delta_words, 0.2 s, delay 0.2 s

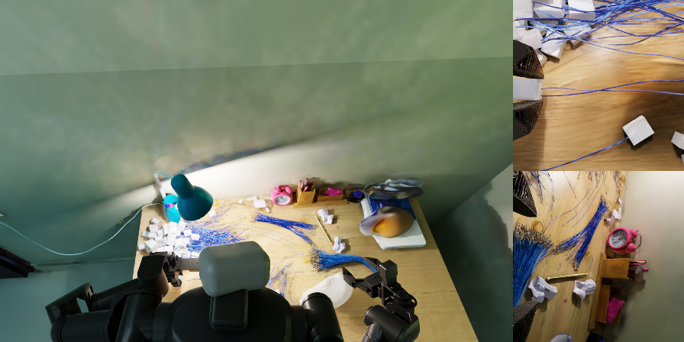R 401 1167 371, -33 58 74, 92 2 39, 92. L -283 1341 349, 9 100 1, 1 1 -100, 24. Camera 1388, 2 83 56, 100 -3 0

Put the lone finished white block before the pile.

L left 7 up 2 near 8 cw 8 close 24
